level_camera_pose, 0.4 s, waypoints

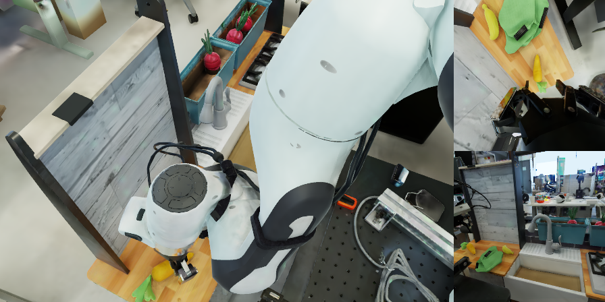R -117 736 252, -17 98 7, 52 15 -84, 67. Camera 857, 0 81 58, 100 0 0
R471684313483598507552515416067

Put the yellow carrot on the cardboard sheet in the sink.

R465709315481598509555518419067
